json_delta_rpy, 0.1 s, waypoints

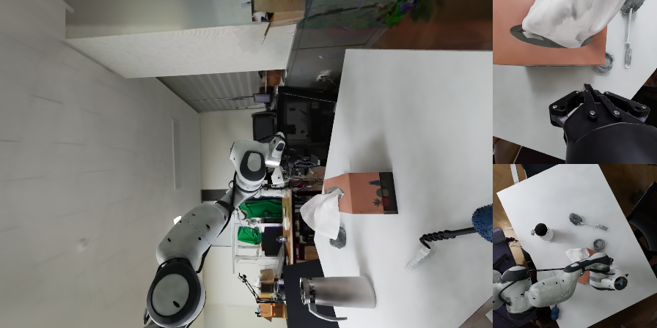R 729 -168 137, 3 24 -97, 72 67 19, 0. Camera 97 -619 368, 82 57 7, 5 6 -100

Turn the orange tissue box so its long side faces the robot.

{"arm": {"position": {"x": 14.5, "y": 9.3, "z": -27.2}, "rotation": {"roll": 5.4, "pitch": -0.4, "yaw": 1.1}}}
